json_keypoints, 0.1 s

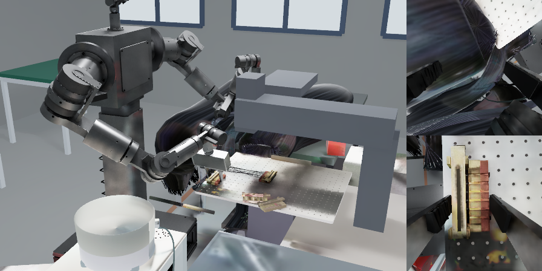R 360 73 24, 5 42 -91, 99 -12 0, 52. L 419 537 183, 0 0 -100, -69 -72 0, 96. Camera 933 -1679 899, -32 88 -34, 94 34 0
{"right": {"points": [354.6, 22.9, 132.9, 324.3, 77.4, 24.2, 396.2, 68.7, 23.9]}, "left": {"points": [419.4, 536.1, 303.0, 379.2, 494.8, 182.9, 459.2, 578.7, 183.2]}}

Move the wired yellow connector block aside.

{"right": {"points": [374.3, 27.1, 145.4, 350.5, 81.0, 36.8, 410.0, 74.0, 36.7]}}
